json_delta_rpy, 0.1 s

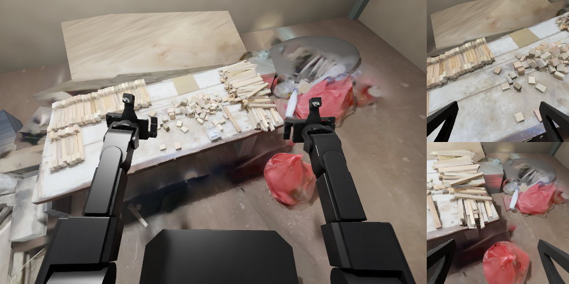R 604 -273 238, 84 -11 -54, -2 -99 16, 100. L 607 285 240, 84 11 -54, 2 -98 -17, 99. Base. Camera 217 28 756, 51 0 -86, 1 -100 1

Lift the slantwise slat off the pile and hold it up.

{"right": {"grip": 0.99}, "left": {"grip": 1.00}, "base": {"forward": 4.9, "left": 0.9, "turn_left": -0.3}}
